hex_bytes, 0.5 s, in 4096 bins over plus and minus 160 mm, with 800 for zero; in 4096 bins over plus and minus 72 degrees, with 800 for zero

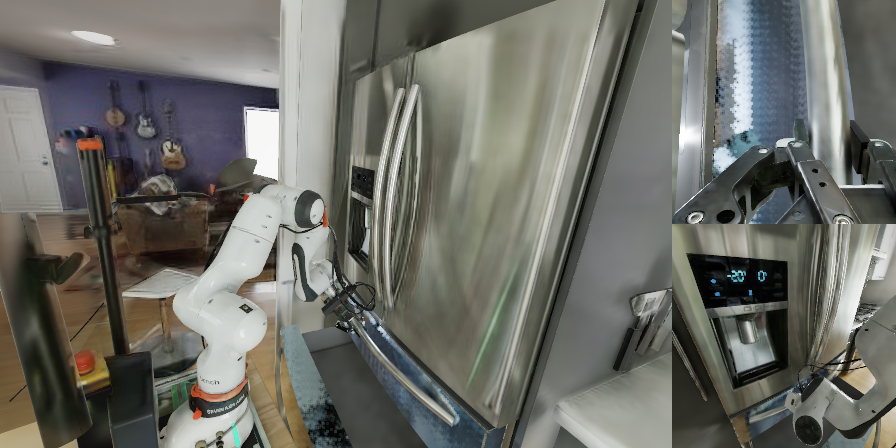R 153 700 996, 70 65 -31, -72 65 -24, 32. Camera 600, 2 26 97, 100 -7 0

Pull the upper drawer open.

A43CA050F7E17CC7F0FFF
